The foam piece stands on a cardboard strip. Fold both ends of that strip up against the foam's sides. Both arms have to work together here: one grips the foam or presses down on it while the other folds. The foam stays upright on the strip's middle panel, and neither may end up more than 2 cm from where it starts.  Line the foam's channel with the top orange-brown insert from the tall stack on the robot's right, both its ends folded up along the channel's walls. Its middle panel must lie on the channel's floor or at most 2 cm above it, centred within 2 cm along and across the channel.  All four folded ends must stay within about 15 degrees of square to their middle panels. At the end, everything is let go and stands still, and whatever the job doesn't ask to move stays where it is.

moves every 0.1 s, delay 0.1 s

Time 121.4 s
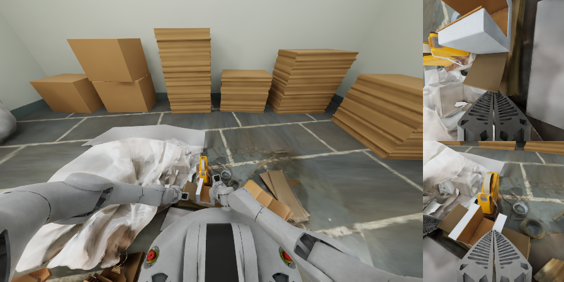C539 R500704369484579559597501525000e558608253 L444724372508586550487551415000e419573298 E500539

L502492499
L502492499
L503493499
L503493499
L503493498e493498498
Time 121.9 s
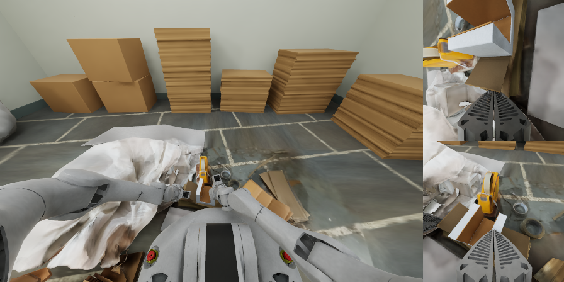C539 R500705369484579559597501525000e558608253 L447720372508586550487551415000e417570298 E500539

L503493498e493498497
L503495497
L504495496
L506493499
L506493500
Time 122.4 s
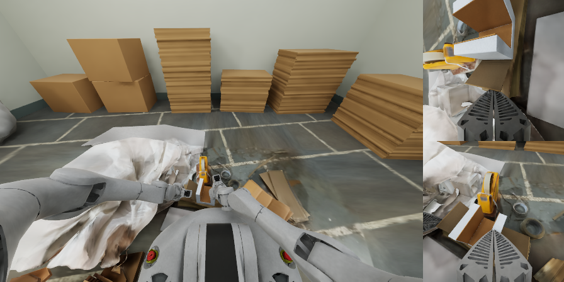C539 R500705369484579559597501525000e558608253 L449716371508586550487551415000e415568298 E500539

L505493499
L505493499
L506495499
L506496499
L508497498
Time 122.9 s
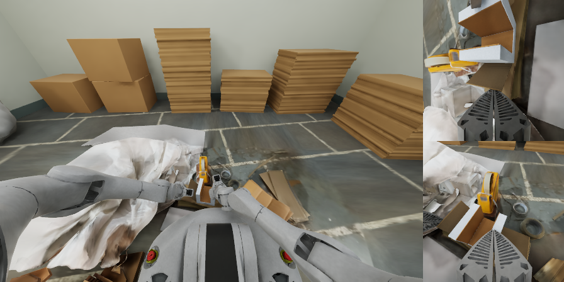C539 R500705369484579559597501525000e558608253 L452713371507586550487551415000e414567299 E500539

L510497498
L510498498
L510499498
L510499498
L511499498
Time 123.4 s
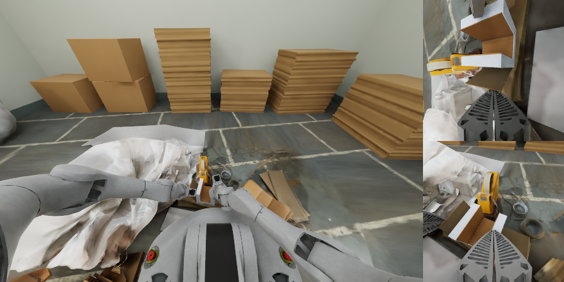C539 R500705369484579559597501525000e558608253 L457712370507586550487551415000e415567300 E500539

L511500498
L511500498
L507501498
L506501498
L506501498
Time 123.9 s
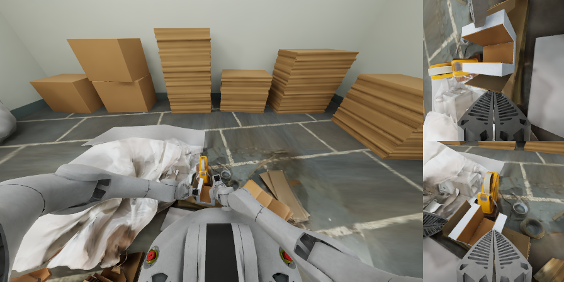C539 R500705369484579559597501525000e558608253 L461712370507586550487550415000e417567300 E500539

L507501498
L507501498
L506501499
L506501499
L505501499
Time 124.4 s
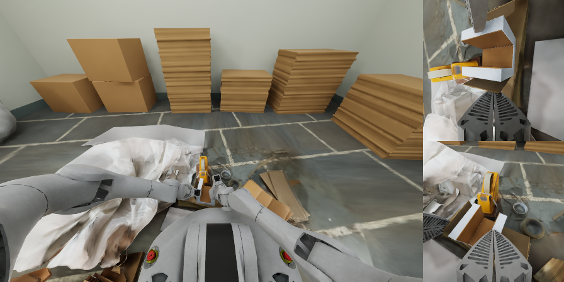C539 R500705369484579559597501525000e558608253 L464712369507586550487550415000e419568301 E500539

L504501499
L504501499
L504501500
L504502500
L502502500
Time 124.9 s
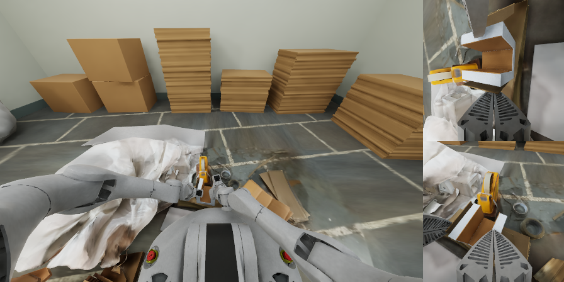C539 R500705369484579559597501525000e558608253 L466712369508586550487550415000e420569301 E500539

L502502500
L502501500
L503501500
L503501500
L502501500
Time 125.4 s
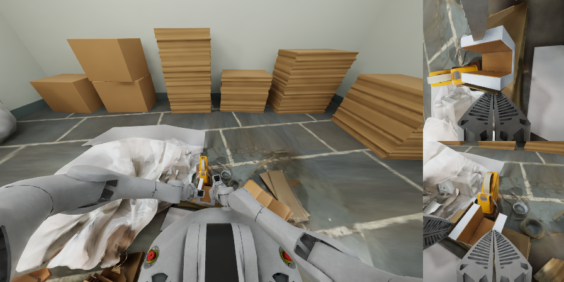C539 R500705369484579559597501525000e558608253 L468712369508587550487550414000e421569301 E500539

Le499504497
Le498504497
L497503498
L497503498
L498501500
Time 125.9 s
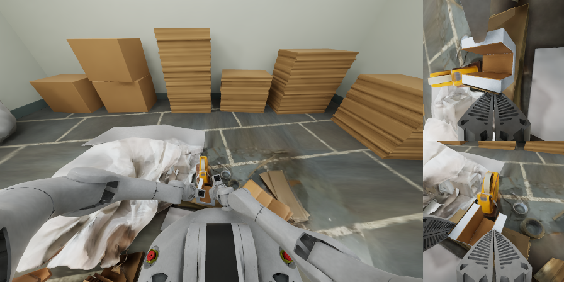C539 R500705369484579559597501525000e558608253 L469712369508586550487551415000e421570300 E500539

L498501500
hold
hold
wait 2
R501495500 L499500500
R501489500500499499500 L498499500
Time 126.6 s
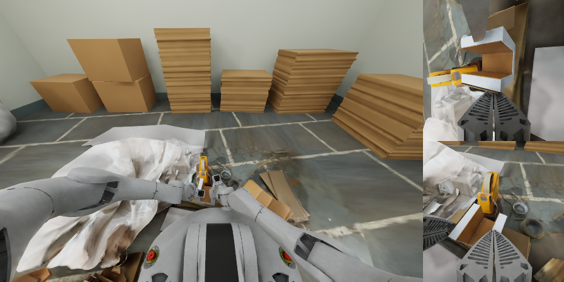C539 R500704369484580558597501526000e559608253 L468712369507586550487550415000e421570300 E500539

R502485500 L497499500
R501488501
R504491499500496497500 L498495500500498499500
R508492497499493494500 L496491500500497497500
R510494497499491491500 L495487499500494495500
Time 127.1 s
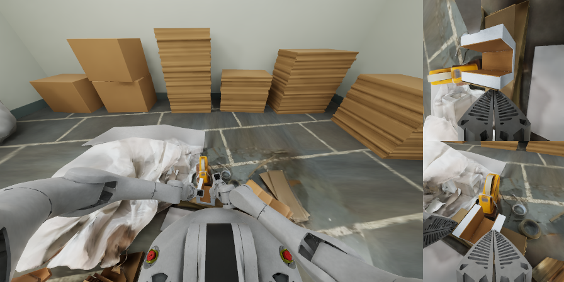C539 R502700367484581556595497531000e561608254 L466711368507587549490550414000e419570300 E500539

R510496498499490491500 L495485499501491494500
R509497501499492493500 L497489498501493496500
R509497502499492493500 L498491495500492496500
R509498500499491492500 L500487496500490493500
R510498501500491492500 L501487495501490493500
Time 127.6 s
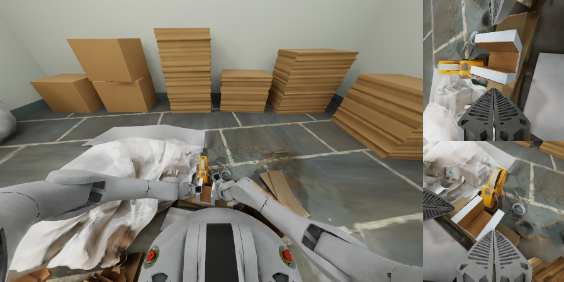C539 R506700364487585551588486546000e566607259 L465704369508585552508551414000e412568297 E500539

R511499501500489490500 L499490493501488493540
R513500499499487489500 L501490492500486491540
R510497503500492493500 L501495493500491494540
R511497504500492492500 L501498492500491493518
R511500499499489490500 L503497493500487491509
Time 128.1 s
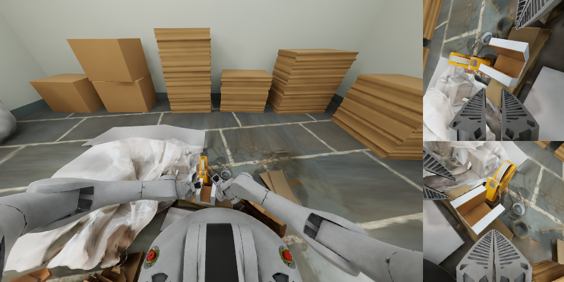C539 R510702361492588546576476561000e570604265 L465700367508584554530550418049e407570291 E500539

R510498503500492493500 L503499495500491493500
R511497504500492492500 L505503493500492493500e494511486
R511499499499489490500 L506501495501488490500e494513482
R509498503499492493500 L505504491500491492500
R510499506500493493500 L505505490499492492500
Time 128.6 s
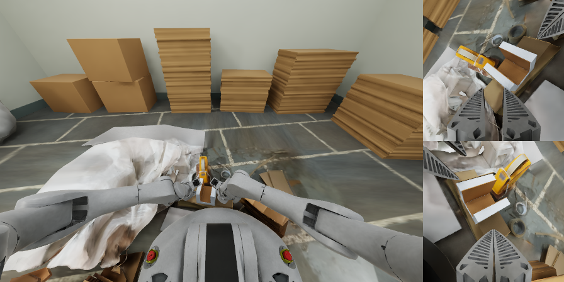C539 R515703358497591542561468573000e572601271 L466700365510582556551544426051e404574285 E500539

R512503502499490490500 L506500496501489490500
R510502502499492492500e505487521 L505501496501491493500
R509501507499493493500e504486523 L505503494500491493500
R510502511499491492500 L506500497500490491500
R507502509499492493500 L505501496500491492500
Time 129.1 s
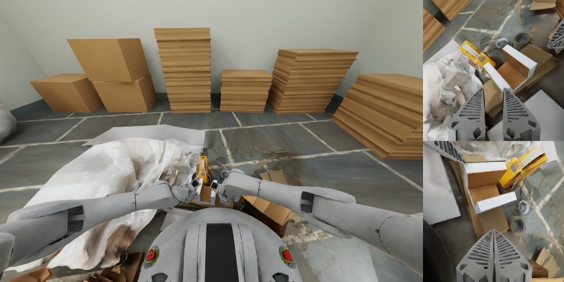C539 R520707355504593537543465583000e573597279 L469699364512580558568536436051e403577280 E500539

R505503509499493494500 L503502495500491493500
R506507506498492493500 L503501497501489492500
R505507507499491493500 L503502497501489492500
R503506508499491493500 L504503495500490492500
R503508507498492493500e488488517 L504502496500490492500
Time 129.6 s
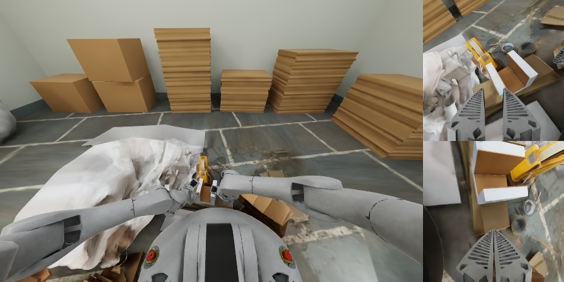C539 R525712354511594533526465590000e570593285 L470700362512579561582527449051e402581275 E500539

R502507508499492494500e487488516 L504501497500489492500
R500505511500493496500 L504501496500490492500e501511485
R500506507499495497500 L504501496501491492500e501511485
R501507506500495497500 L504504493500491493500
R500505506500496498500 L502503495500492495500
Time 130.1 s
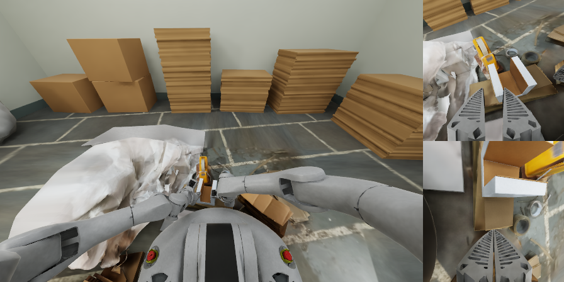C539 R528718354517593531514466593000e565590289 L471700361512577563592516463051e402585270 E500539

R499505505 L502501498500494495500
R499505506 L502501498500494495500
R499506504501499499500 L501500499500494496500
R499507502 L502501499500494496500
R498507501 L501501499500495496500
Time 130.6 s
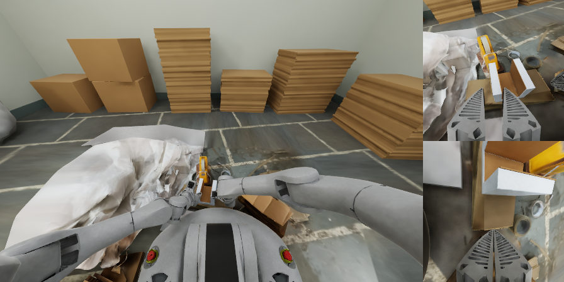C539 R529721355518593532512466593000e562590289 L472700361512576564595509472051e403587267 E500539

R499506501 L501501499500495497500
R499504501500498500500 L500500500500496498500
R498502502 L501501501501496497500
R497500503 L501502502501494496500
R497499504 L502504501500493495500
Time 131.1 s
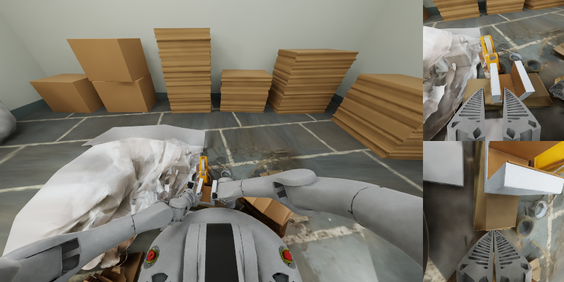C539 R530723354518593531511467594000e561591288 L473701361511575566597504478051e404589266 E500539

R497499503 L502503501500495496500
R497499503 L500503501500497498500
R498499503 L500503502
R499499502 L501503503
L502502504
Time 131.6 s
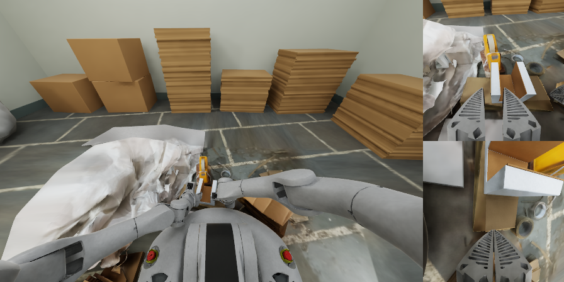C539 R529723355517593532510466594000e561591288 L473703361510575566598502483051e406591265 E500539

L503501505
L503502505501499498500
L503502505
L502501503
L502500502
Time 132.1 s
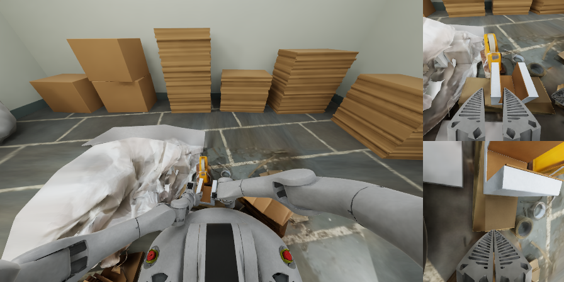C539 R529722355517593532510466594000e561591288 L473705362511574566599500484051e407591265 E500539

Re500497504 L502499502
Re500497504 L502498501
R498499503 L502498501
L502498501
L501499501
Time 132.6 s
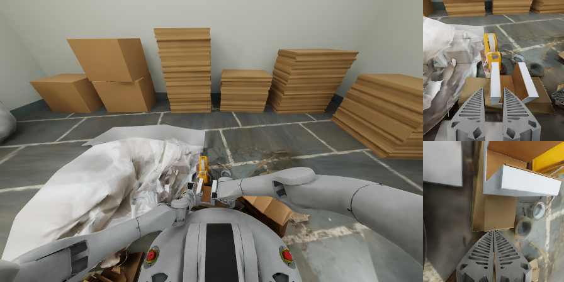C539 R529722356518593532510466593000e561590289 L473705363511574566599500484051e407591265 E500539

hold
hold
hold
hold
hold
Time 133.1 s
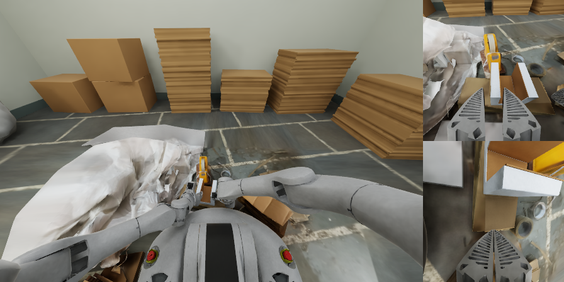C539 R529722355517593532510466594000e561590289 L474705363511574566599500484051e408591266 E500539

L502503503
L504505505
L503506505
L502506505
L501507505
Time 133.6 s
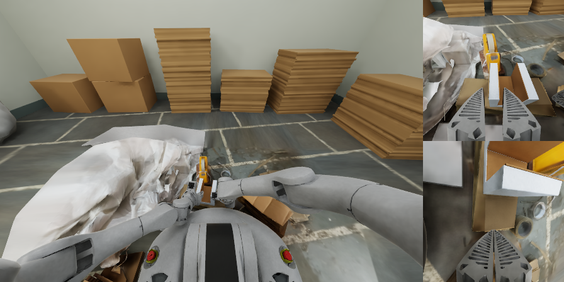C539 R529722355517593532510466594000e561590289 L475706365511574566599500484051e409592267 E500539

L501506505
L501506504
L501504503
L500504503
L500503502
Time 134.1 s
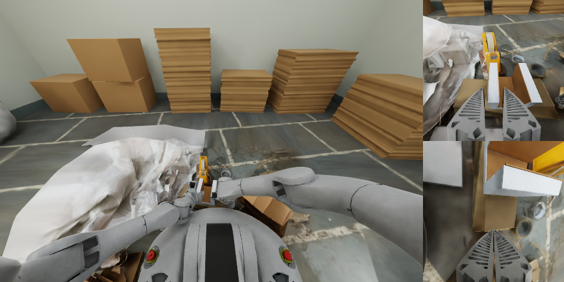C539 R529722355517593532510466594000e561590289 L476708367511574566599500484051e412593268 E500539

L499502501
hold
hold
hold
hold
hold
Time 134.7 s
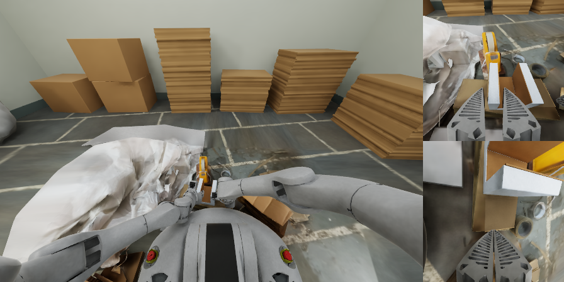C539 R529722355517593532510466594000e561590289 L475709367511574566599500484051e412593269 E500539

hold
L500501501499500500500
L501502503498499501500
L501504503497499501500
L499504504497499501500
L498503504
L499503504498500501500
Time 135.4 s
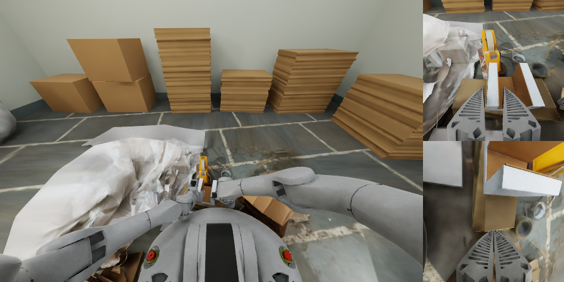C539 R529722355517593532510466594000e561590289 L476710369510576564599500484051e414593271 E500539

L499503503497500500500
L500503503497500500500
L500503504497499501500
L500503502
L499501502499500500495
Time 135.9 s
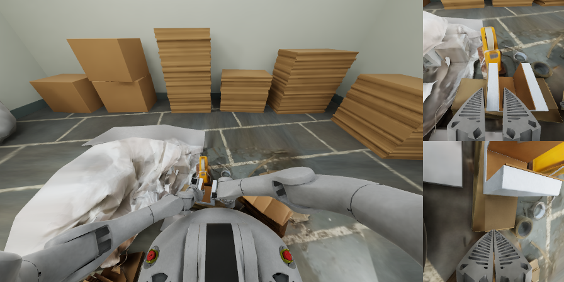C539 R529722355517593532510466594000e561590289 L477711370510578561599500484051e416592274 E500539

L498502501499500500495
L498502500499500500492
L499501499499500500492
L500501499499500500492
L500501499499499500492
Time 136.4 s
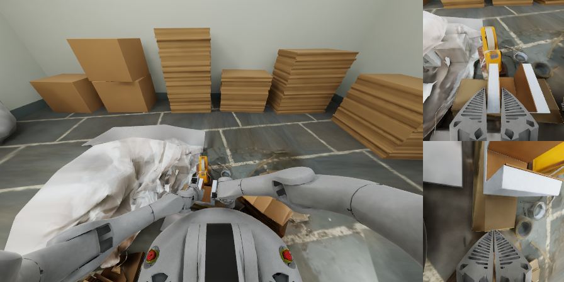C539 R529722355517593532510466594000e561590289 L476711371510579561599500484037e416592274 E500539

L499500499500499500492
L499501499500500500492
L499501499500500501492
L499500500500500501492
L499500500500500500495
